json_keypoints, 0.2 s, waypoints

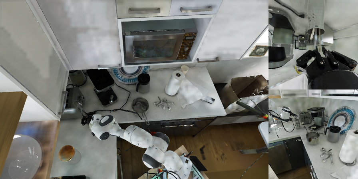R 763 399 236, 88 21 -44, -23 97 0, 26. Camera 115 309 1439, 45 -28 -85, -53 -85 0
{"arm": {"points": [657.9, 374.4, 288.4, 768.3, 376.6, 236.0, 757.7, 421.6, 236.0]}}

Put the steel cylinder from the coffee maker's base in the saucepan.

{"arm": {"points": [610.6, 358.6, 319.4, 723.2, 343.1, 265.0, 707.5, 418.3, 265.4]}}
